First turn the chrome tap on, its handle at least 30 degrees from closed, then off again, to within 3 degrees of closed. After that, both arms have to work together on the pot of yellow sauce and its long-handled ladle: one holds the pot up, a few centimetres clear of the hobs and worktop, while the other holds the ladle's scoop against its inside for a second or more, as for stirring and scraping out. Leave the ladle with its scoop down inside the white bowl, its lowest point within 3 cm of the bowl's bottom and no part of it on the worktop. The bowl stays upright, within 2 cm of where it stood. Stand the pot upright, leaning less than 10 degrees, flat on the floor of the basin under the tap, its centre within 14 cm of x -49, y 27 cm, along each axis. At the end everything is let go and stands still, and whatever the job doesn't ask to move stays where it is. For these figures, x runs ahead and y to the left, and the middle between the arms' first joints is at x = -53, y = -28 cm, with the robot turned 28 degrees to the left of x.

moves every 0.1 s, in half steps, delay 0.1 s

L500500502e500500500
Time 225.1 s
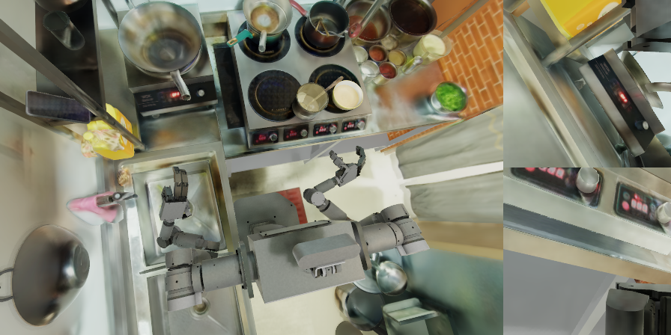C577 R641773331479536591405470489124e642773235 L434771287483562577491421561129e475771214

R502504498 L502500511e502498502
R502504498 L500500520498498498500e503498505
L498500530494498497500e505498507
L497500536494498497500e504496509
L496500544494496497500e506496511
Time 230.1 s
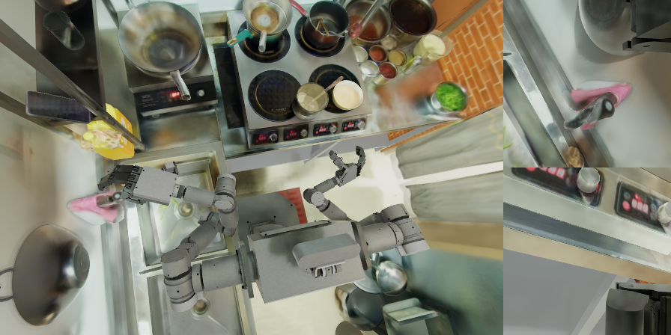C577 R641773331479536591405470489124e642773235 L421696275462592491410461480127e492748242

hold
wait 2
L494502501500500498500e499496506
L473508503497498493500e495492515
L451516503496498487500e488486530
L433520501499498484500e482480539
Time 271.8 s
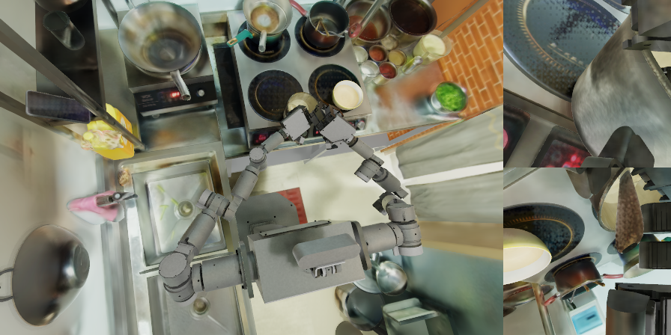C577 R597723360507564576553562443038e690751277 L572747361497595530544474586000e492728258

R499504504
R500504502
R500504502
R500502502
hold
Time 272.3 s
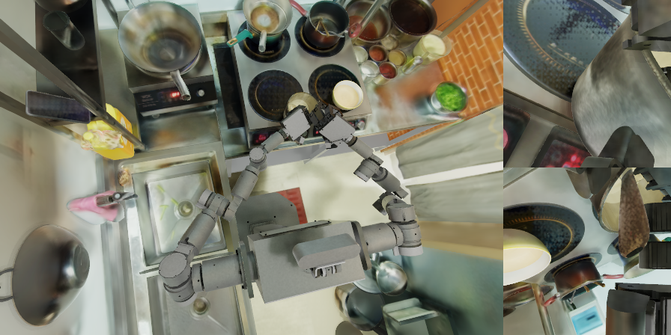C577 R597724360507564576553562443038e691751277 L572747361497595530544474586000e492728258

hold
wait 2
R500500502500498500462
R500500500500498500462
hold
hold
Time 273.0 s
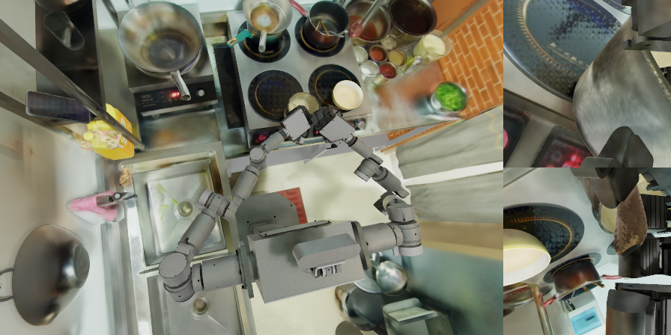C577 R597724360507564577554562443000e691750278 L572747361497595530545474586000e492728258

hold
hold
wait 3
R499488504497498495500 L502494500502500498500
R497476507496496491500 L500486500505502497500
R496470509496496489500 L500484498505502497500
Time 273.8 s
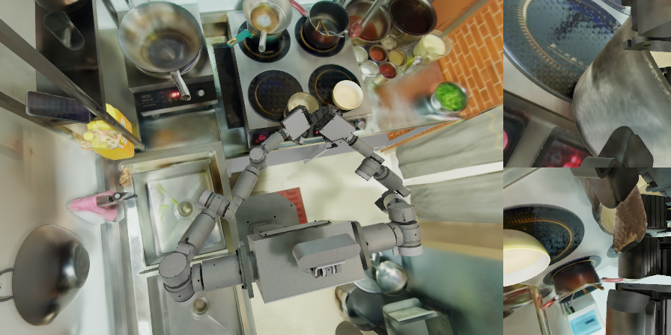C577 R597723361507565575556560442000e692747280 L572746361497595531544474586000e492728258

R499480506495498493500 L500488498
R499480508496498491500 L502488498502502498500
R497476507496496489500 L502486500504502499500
R497472507496496489500e500454535 L500484500505502497500
R499480506495496493500e494476523 L500488500
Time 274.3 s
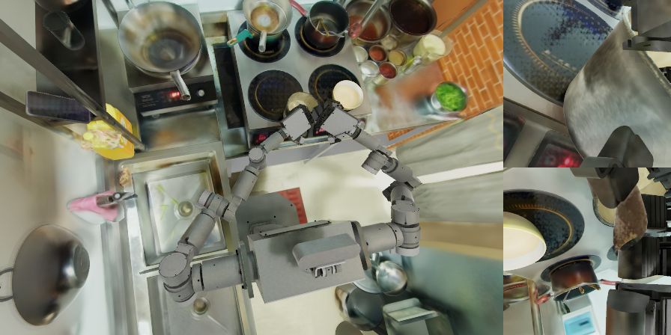C577 R596717363512568573563551442000e695733290 L572742361500594534545469584000e491729258

R495480505493496495500 L502488500504502499500
R495474507494496491500 L502486498504502499500
R497470507496496489500 L500484498505502497500
R499480506497498493500 L500488500
R499478506495498493500 L502488498502502498500
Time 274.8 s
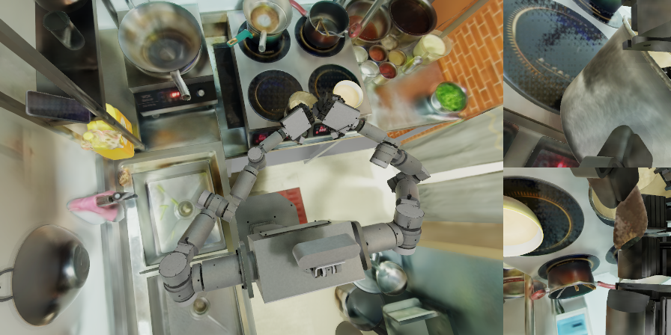C577 R595710365514570570568544442000e696721297 L572740361502593537546466582000e491730258

R497476507494496491500 L502484498504504499500
R496470509494496489500 L500482500505504497500
R497478506495496493500 L500488500
R497478506495496493500 L500488500504500499500
R497474507494496491500e487458516 L502484500504502499500
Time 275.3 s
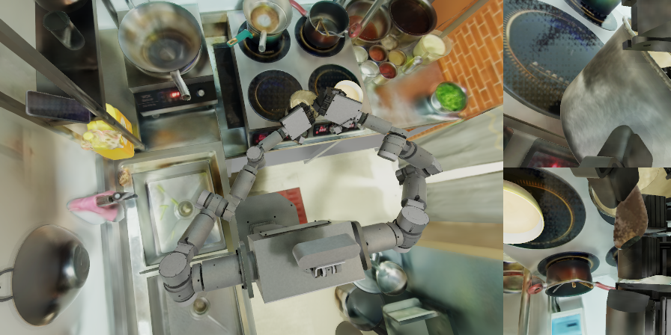C577 R594706367518573566574534442000e695707301 L572736361504592540547463580000e490730258

R497470507494496491500e481458517 L502482498505502497500
R495480503495498495500 L500486498
R495480503495496493500 L500488500e489496506
R495476505496496491500 L500486500e488494508
R495470505494496491500 L502482500502502500500
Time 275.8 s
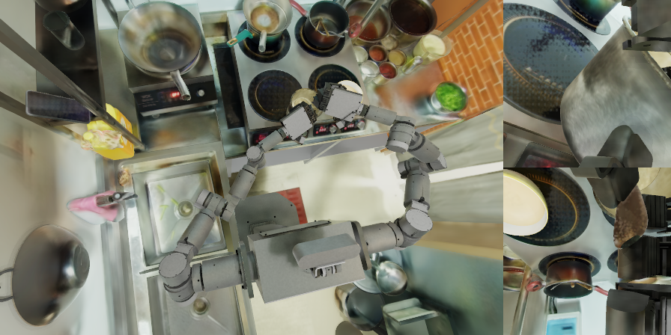C577 R594700369522574563577526442000e692699304 L572733361506591542547461579000e489730259

R497480506495496493500 L502488500
R498492502 L500494500
hold
hold
hold
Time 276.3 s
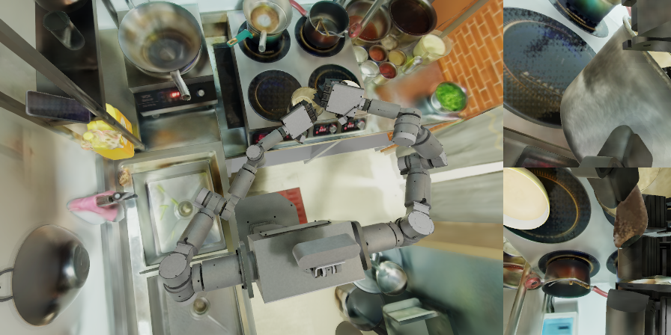C577 R593697370524575562579522443000e689694306 L572731361506591542547460579000e489729260

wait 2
R502510498
R505520497
R505524497
R506524499
R506524499
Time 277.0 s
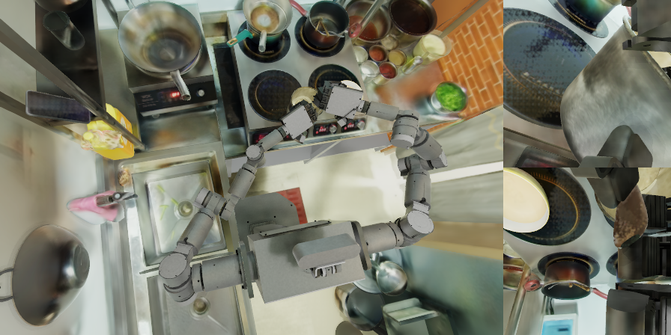C577 R594701369523575562580522444000e690696305 L572731361506591542547460579000e489729260

R507524497
R502520500
R499518506
R491510506
R484504507
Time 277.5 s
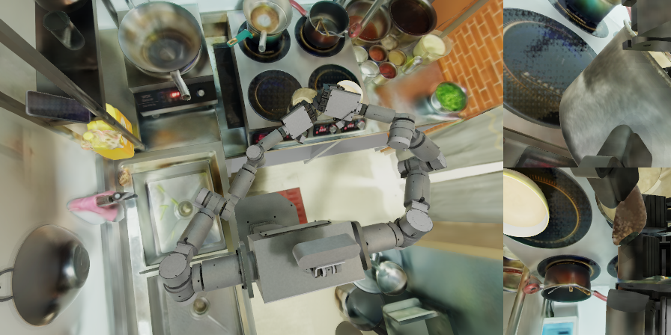C577 R594704369523574563579523444000e691699304 L572732361505590542547460579000e489729260

R484500499
R486500487
R492500480
R498498479
R508500481e505512497
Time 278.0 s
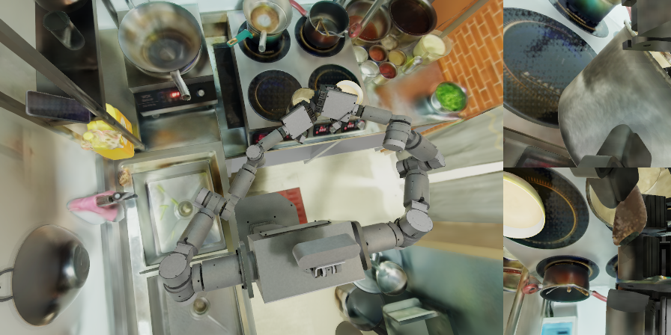C577 R592704368524573563579523443000e691699305 L572731361506590542548460578000e489729260

R512500480e507514495
R515502487
R520502494
R520502500
R519502506
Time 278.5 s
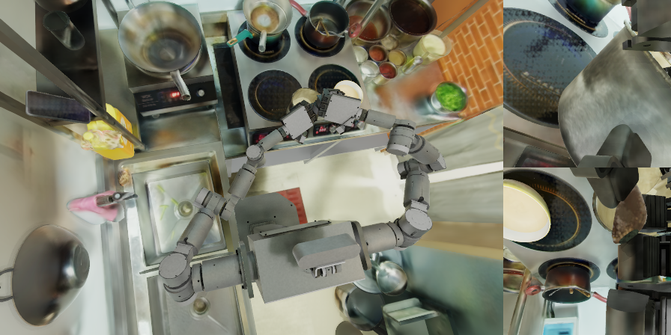C577 R595704364523574563580523444000e693701303 L572731361506590542548460579000e489729260

R511500506
R508502510
R508502514
R504502511
R500502510
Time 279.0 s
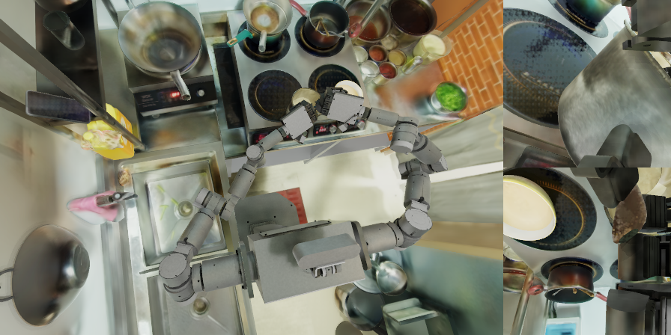C577 R598705367523574563580523444000e694701303 L572732361506590542547460579000e489729260

R498500510
R498500510
R498502510
R497502507
R495500505
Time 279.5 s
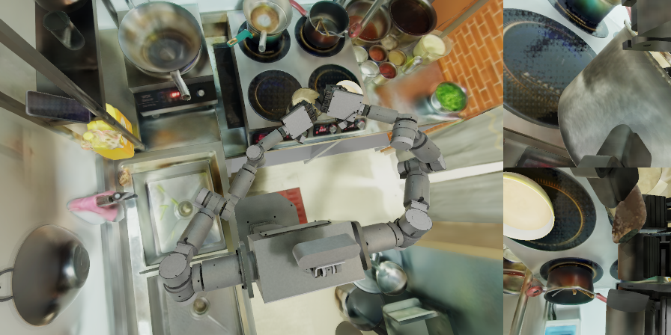C577 R597705369523575562579523444000e693701304 L572732361505590542547460579000e489729260

R493500505
R495500505
R495500505
R495500505
R497500504
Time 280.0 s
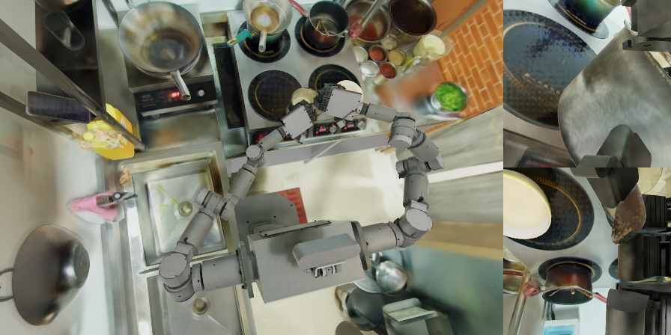C577 R596705370523575562579523443000e691701304 L571732361505590543547460579000e489729260

R498500502
R498500502
R496500501
R496500501
R496500501
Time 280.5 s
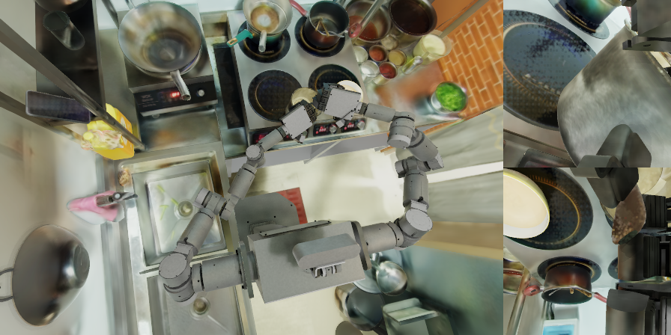C577 R595705370523575562579522443000e690701305 L571732361505590542547460579000e489729260

R496500501
R496500501
R496500501
R496500501
R496500501
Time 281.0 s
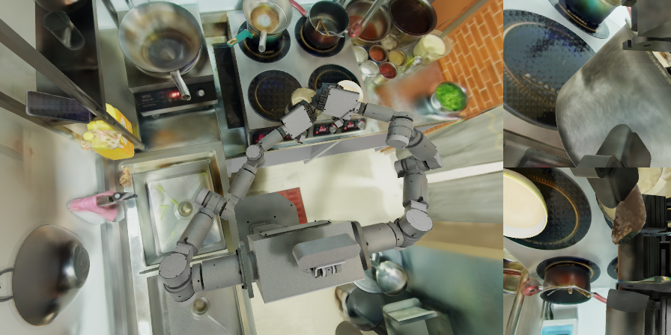C577 R594705370523575562579522443000e690701305 L571732361505590542547460579000e489729260

hold
hold
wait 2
R502488500
R506476501
R508474501
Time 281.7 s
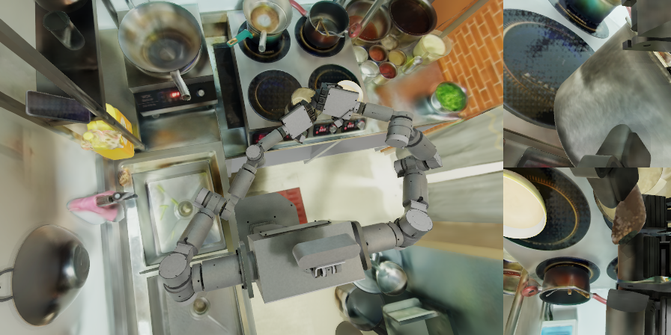C577 R594705370523575562580522443000e689700306 L572731361506590542547460579000e489729260

R508474501
R508474501
R506472501
R506472499
R506472499502500502500
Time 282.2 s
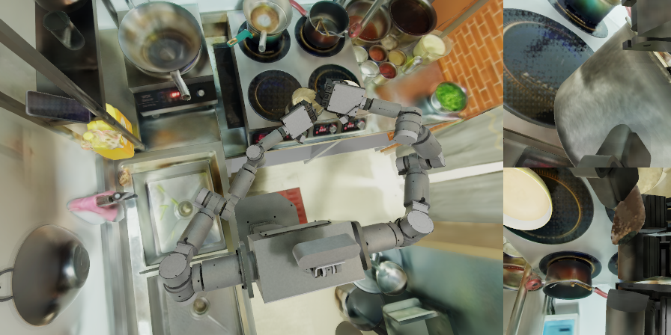C577 R596697371523575562580522443000e689696306 L572731361506590542547460579000e489729260

R506472499
R508474500
R508472500502500502500
R507472497
R507472497502500502500
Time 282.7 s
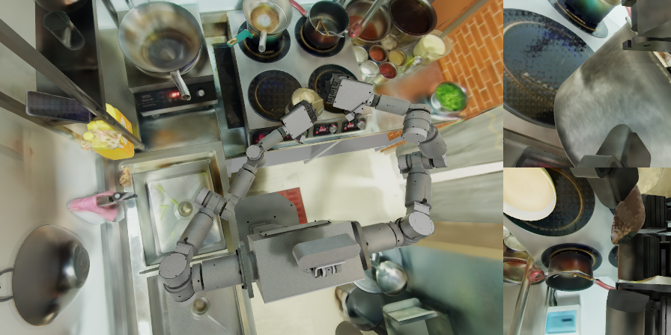C577 R598690371522574563579524444000e689693306 L572731361506590542547460579000e489729260

R506472499
R506474499501500504500
R505478497
R505478497 L500492498
R507474497502500502500 L501486496
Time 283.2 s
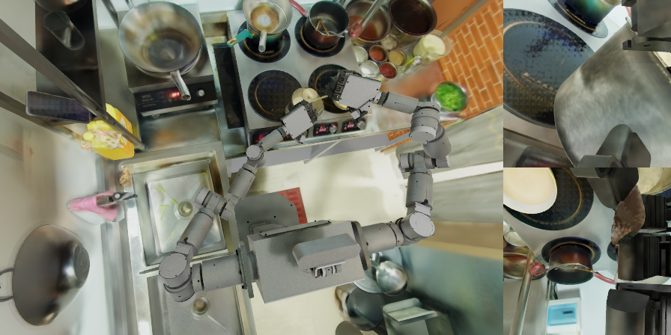C577 R599684371521574564579527444000e689691305 L572731361506591542547460579000e488729260

R507472497503500505500 L501482496
R507474495 L501482496
R507472495501500504500 L501482496
R507472497 L501482496
R507474497502500502500 L501484496
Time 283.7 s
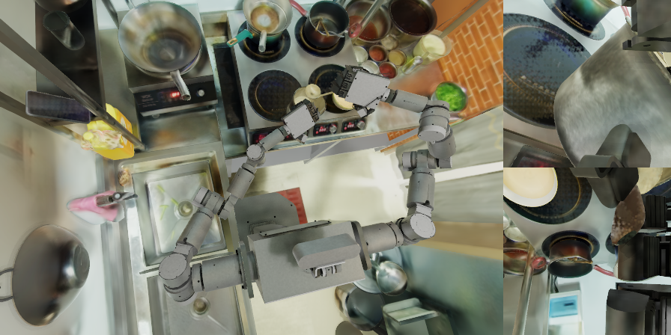C577 R601676370518573566578530445000e689688305 L572726359506591542547460579000e487728261

R505474495503500505500 L499484496
R505474495 L499484496
R507474495503500505500 L500482498
R507472495503500505500 L500482498
R507472493503500505500 L501484496
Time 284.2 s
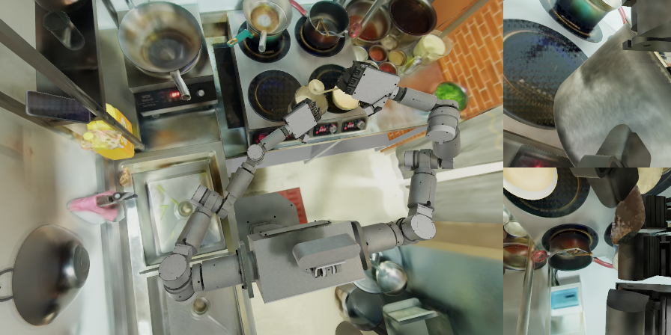C577 R603669369516572568576534446000e690686304 L573722358507591542547460579000e485727262

R505472493503500505500 L501484496
R505474495501500504500e496500501 L501484496
R505482497e493502503 L498488498
R503482496501500504500 L498488498
R505476495503500505500 L500484498
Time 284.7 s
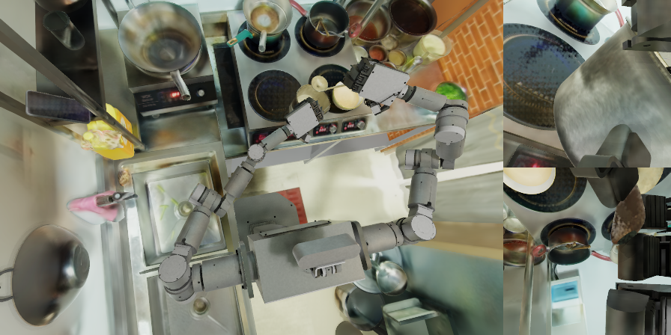C577 R604664368514571569575538446000e690686304 L573719357506591542548460578000e483726263

R507472493503500505500 L500484498
R507472493503500505500 L501484496
R505472495503500505500 L501482496
R505472495503500505500 L501482496
R505472495503500505500 L499482496
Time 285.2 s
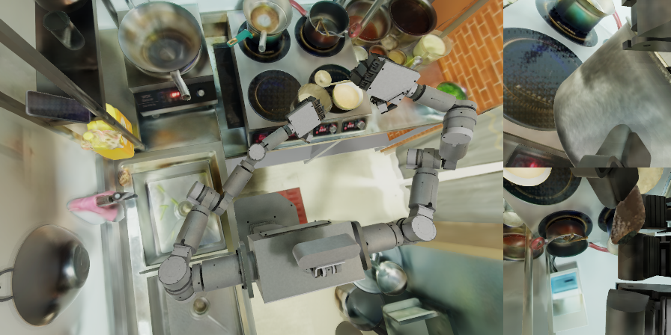C577 R606656367511569571574543447000e690684303 L573714356506591542548460578000e482724264

R505482497 L498488498
R502494498 L500496502
hold
hold
hold
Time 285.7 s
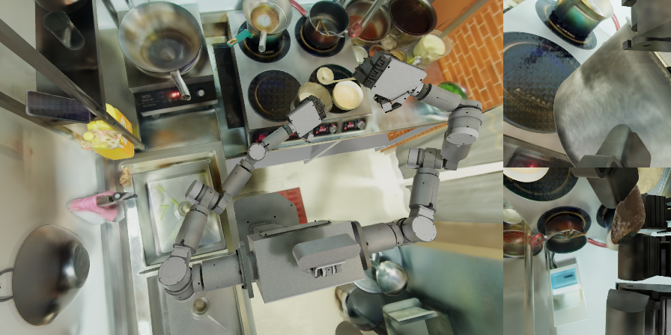C577 R607653366510568572573545448000e690683303 L573712356506590542548460578000e481724265

hold
L500500498e500506498
L501502494501502496500e501512494
L505508487501502494500e502522490
L508512479500504492500e505530485
L506514477501504492500e508538477
L505514472502504488500e511546472
